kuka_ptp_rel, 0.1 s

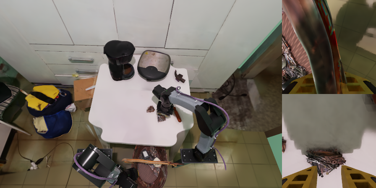R joints 37 107 71 -57 -1 58, 255 -114 47, -4 -2 -100, -35 -93 3, 25. L joints -124 108 21 15 -20 47, -94 71 -78, 11 -44 -89, -17 87 -46, 13. Camera -119 43 972, 49 -1 -87, 0 -100 1

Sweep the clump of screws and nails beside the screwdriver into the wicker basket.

R: PTP_REL {A1 -0.28, A2 1.01, A3 0.13, A4 0.71, A5 0.05, A6 -0.83}
R: GRIP(23.9)
L: GRIP(0.0)
